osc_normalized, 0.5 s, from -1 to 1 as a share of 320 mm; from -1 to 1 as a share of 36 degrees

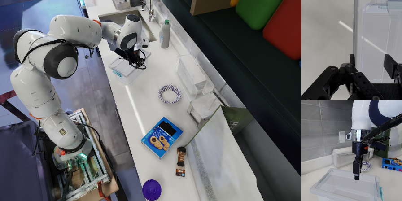R 505 263 136, -4 10 -99, -41 90 11, 52. Camera 183 -508 949, 28 48 -83, 86 -50 0

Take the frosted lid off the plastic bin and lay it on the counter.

[-0.033, -0.054, 0.140, 0.006, 0.001, -0.038, 0.05]
